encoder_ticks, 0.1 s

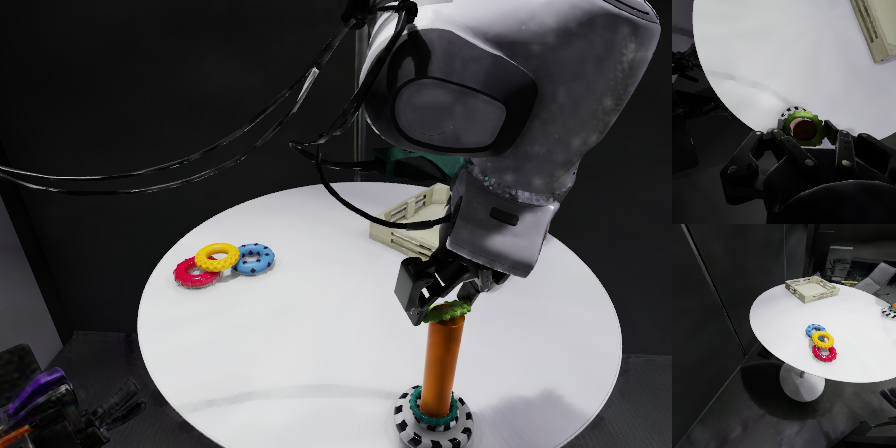R joints -14 25 -21 -106 32 120 59, 548 -277 197, 11 31 -94, 94 -35 -1, 66. Camera 187 -481 528, 61 63 -48, 72 -69 -1
1884,2332,1811,837,2412,3408,2723,66

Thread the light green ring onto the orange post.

1786,2401,1845,921,2525,3295,2618,25
